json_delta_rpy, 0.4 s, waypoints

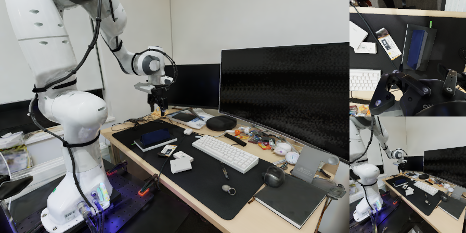R 453 67 184, -1 8 -100, 21 98 7, 88. Camera -225 -551 489, 76 56 -33, 58 -81 -4

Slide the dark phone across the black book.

{"arm": {"position": {"x": 3.0, "y": 26.4, "z": -84.5}, "rotation": {"roll": -4.2, "pitch": -0.4, "yaw": -10.0}}}
